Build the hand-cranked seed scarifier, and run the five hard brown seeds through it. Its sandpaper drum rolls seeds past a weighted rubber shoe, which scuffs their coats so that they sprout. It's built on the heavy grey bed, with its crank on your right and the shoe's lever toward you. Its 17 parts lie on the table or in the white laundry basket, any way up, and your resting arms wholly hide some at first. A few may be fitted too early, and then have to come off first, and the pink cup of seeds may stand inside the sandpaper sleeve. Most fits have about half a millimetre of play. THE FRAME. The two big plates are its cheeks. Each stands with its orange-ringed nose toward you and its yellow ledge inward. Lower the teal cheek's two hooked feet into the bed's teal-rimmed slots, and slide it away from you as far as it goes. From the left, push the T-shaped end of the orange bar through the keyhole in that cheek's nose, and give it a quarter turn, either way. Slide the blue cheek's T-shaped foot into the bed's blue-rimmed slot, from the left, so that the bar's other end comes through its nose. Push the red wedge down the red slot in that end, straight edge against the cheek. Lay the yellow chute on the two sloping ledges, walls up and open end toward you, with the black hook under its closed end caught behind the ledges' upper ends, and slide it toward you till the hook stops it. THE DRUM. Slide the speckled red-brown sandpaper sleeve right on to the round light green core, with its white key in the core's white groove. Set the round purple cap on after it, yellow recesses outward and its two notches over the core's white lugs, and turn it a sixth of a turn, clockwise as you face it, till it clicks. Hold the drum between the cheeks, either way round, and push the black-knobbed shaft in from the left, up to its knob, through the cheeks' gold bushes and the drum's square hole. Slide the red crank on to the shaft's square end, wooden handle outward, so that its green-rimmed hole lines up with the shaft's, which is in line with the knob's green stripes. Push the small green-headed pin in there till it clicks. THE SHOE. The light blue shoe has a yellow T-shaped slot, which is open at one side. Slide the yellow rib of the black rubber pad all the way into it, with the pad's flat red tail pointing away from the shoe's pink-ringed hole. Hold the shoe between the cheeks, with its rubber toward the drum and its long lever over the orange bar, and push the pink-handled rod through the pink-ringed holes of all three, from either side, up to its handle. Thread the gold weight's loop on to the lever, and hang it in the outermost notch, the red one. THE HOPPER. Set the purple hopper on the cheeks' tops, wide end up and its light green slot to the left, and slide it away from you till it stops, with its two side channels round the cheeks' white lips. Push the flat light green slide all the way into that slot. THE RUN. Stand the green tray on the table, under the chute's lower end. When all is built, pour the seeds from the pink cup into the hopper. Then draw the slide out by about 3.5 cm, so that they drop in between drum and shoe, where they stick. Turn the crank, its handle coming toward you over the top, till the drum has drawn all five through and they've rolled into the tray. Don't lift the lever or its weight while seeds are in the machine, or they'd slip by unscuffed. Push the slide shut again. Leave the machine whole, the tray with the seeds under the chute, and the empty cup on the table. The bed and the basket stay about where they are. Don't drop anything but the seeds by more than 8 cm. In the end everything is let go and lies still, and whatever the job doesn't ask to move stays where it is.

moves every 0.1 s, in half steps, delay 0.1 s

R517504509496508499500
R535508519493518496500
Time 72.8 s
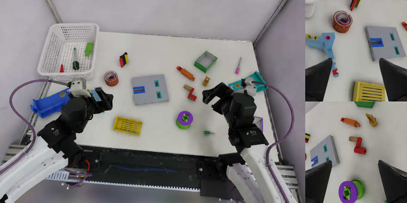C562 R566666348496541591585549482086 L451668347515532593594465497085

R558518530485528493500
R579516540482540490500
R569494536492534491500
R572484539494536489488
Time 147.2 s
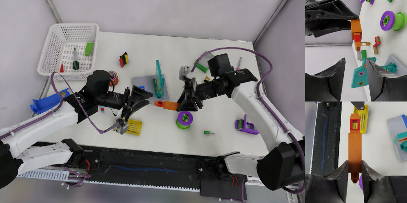C562 R523656330413548493504521598022 L500652332597524490474595480037

L524504496500500497493
L534508497499498496495
L535516502499496496500
L534516509499490496500
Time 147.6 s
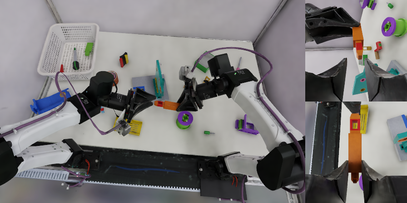C562 R523656330413548493504521598022 L504653329596522486475595480031

L534512512501490496500
L535506513503488494500
L534506514503488494500
L534508514501488493500
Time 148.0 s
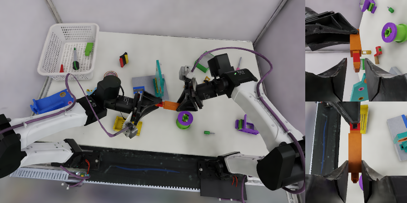C562 R523656330413548493504521598022 L510655328597520486477595480031

L534508514501488493500
L531506514501488493500
L528504514503488494500
L520500514503488494500
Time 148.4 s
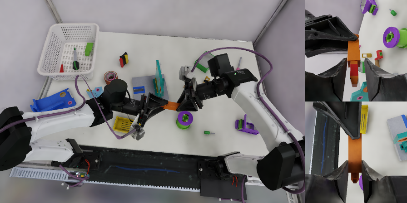C562 R523656330413548493504521598022 L515657327597519486479595479031

L518500516501488496500
L515498516503490497500
L517500514503490497500
L513496516503490497500
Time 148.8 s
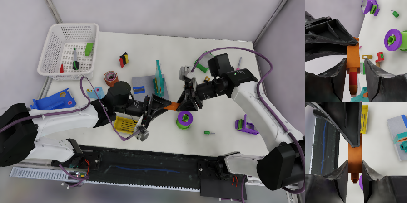C562 R523656330413548493504521598022 L518657327598518487480596479031

L514496514501490499500
L515496516501492499500
L513496516501492499500
L510494516501492499500
